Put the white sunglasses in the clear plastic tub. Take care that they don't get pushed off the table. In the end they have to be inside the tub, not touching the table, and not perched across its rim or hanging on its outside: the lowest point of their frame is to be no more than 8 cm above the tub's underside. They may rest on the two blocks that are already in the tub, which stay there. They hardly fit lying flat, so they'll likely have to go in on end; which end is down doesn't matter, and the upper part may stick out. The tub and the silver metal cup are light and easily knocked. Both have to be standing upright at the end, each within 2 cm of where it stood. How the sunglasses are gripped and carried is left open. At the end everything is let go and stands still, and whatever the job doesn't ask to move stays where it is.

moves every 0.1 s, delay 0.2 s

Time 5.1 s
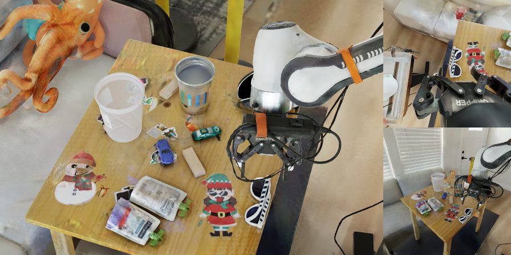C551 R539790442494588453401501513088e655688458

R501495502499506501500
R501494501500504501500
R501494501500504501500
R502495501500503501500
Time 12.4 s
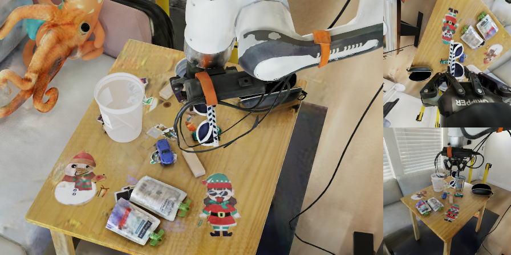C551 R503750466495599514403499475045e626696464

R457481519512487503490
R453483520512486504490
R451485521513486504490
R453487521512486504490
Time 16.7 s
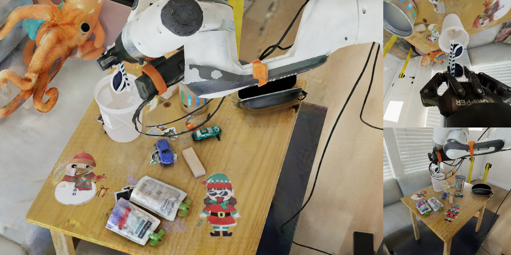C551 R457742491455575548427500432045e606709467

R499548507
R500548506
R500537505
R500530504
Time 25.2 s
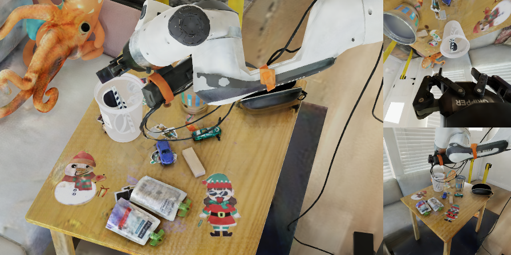C551 R461746489456576548426500433089e609706465

hold
hold
hold
hold
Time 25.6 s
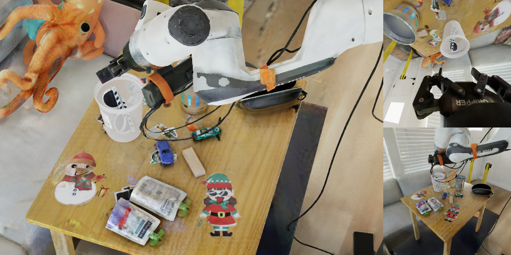C551 R461746489456576548426500433089e609706465

done
